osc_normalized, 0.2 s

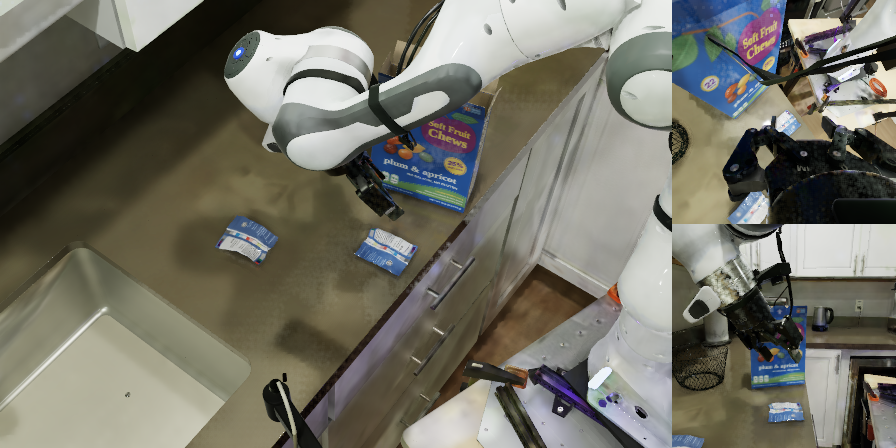R 365 207 138, -33 -47 -82, -93 29 21, 80. Camera -263 732 1202, 48 -33 -81, -56 -83 0

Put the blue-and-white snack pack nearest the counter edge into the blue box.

[0.033, 0.045, -0.143, -0.179, 0.037, -0.253, -0.82]
